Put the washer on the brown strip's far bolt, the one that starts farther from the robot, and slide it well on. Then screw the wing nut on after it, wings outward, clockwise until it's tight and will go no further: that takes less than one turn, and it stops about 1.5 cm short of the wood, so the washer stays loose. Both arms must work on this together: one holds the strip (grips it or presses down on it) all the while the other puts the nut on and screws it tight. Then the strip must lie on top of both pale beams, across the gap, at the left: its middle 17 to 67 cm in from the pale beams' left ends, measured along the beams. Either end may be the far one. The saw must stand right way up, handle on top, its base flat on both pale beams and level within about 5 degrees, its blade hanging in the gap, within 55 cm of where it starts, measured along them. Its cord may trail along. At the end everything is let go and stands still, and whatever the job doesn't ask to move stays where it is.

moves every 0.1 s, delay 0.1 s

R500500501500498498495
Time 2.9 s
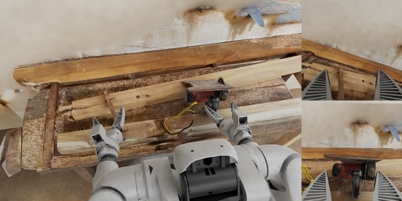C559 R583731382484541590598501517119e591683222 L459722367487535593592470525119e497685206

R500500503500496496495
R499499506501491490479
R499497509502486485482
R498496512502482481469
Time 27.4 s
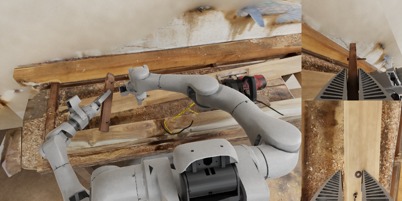C559 R486783419495598521476478595051e555681357 L449747410547527584568429485027e440714262

hold
hold
hold
R500501500
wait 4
R500501500
R500502500
hold
hold
hold
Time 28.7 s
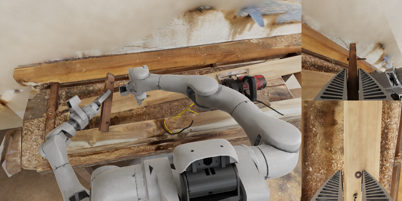C559 R486783420495597522476478595051e555682356 L449747410547527584568429485027e440714262

hold
R501501498
R501500496498500500500
R502500495
R502500494497501499500
R503500493496501499500
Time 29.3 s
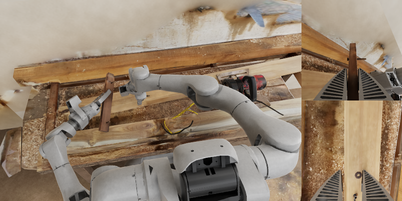C559 R486783419495598521476478595052e555682356 L449747410547527584568429485027e440714262

R502500492496501499500
R502500493497500500500
R501500494
R501500495
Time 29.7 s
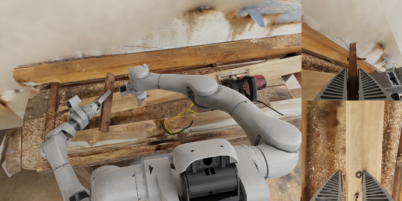C559 R486783418495598519476480595052e555681356 L449747410547527584568429485027e440714262

R501500495
R501500495
R501500495
R501501495
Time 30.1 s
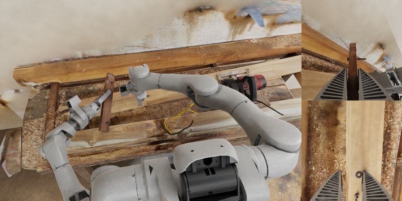C559 R486783418495598519476480595052e555681357 L449747410547527584568429485027e440714262

R501501495
R501500496498501500495
R501499496498501500495
R501499495498501500491
R501500494498501500491
R501500494498501500491
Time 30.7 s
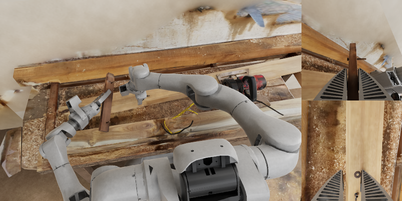C559 R486783419495598519476481595043e555681357 L449747410547527584568429485027e440714262

R501499495498501500491
R501499495498501500491
R501499494498501500491
R501499495498501500491
